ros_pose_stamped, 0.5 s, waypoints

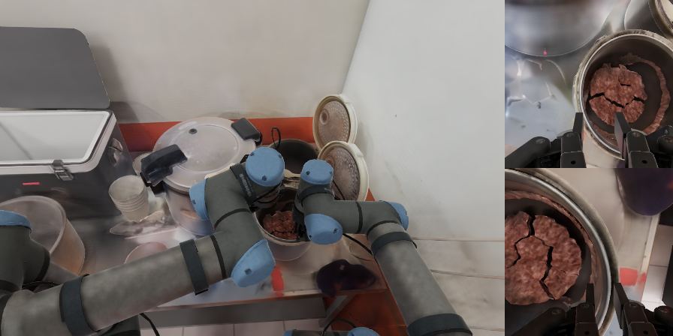R 334 -192 221, 0 1 -100, -99 -16 0, 20. L 367 -74 345, 35 -5 -94, 38 -90 19, 30. Camera -81 -9 999, 68 -5 -73, -5 -100 1
right_pose: {position: {x: 0.3337, y: -0.1923, z: 0.2210}, orientation: {x: -0.762, y: 0.647, z: 0.001, w: 0.003}}
right_gripper: {position: 0.0197}
left_pose: {position: {x: 0.3674, y: -0.0740, z: 0.3451}, orientation: {x: 0.961, y: 0.211, z: 0.167, w: 0.063}}
left_gripper: {position: 0.0301}

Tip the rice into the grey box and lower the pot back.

right_pose: {position: {x: 0.3317, y: -0.1922, z: 0.2150}, orientation: {x: -0.762, y: 0.648, z: -0.005, w: 0.006}}
right_gripper: {position: 0.0194}
left_pose: {position: {x: 0.3664, y: -0.0741, z: 0.3458}, orientation: {x: 0.961, y: 0.212, z: 0.167, w: 0.062}}
left_gripper: {position: 0.0304}
